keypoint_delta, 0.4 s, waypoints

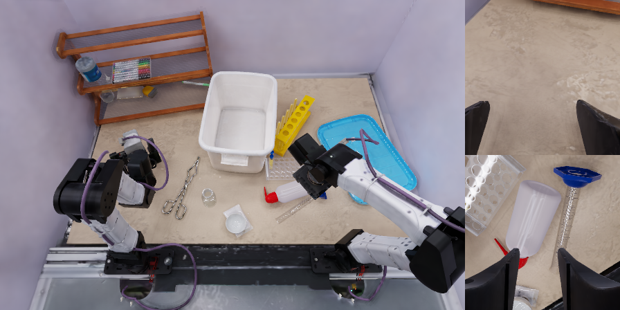R 203 779 342, 20 91 36, 63 16 -76, 38. L -361 848 494, -47 28 83, 88 5 48, 89. Camera 898, -2 87 50, 100 2 0

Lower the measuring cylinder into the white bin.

R471515478525516469516499450 L500500500
